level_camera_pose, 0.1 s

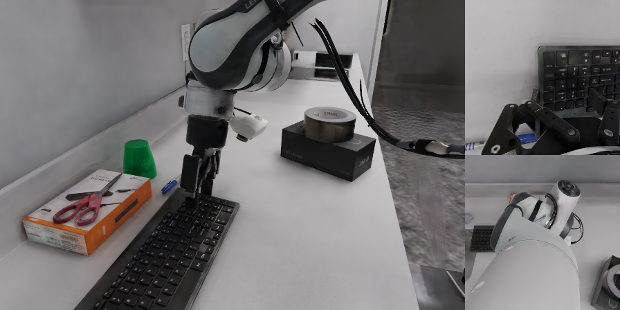R -64 360 560, -12 96 -23, -24 -26 -93, 78. Camera 380, 0 42 91, 100 0 0
R484590390488596477476474407078

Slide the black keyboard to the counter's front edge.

R483590387487596477475474407077
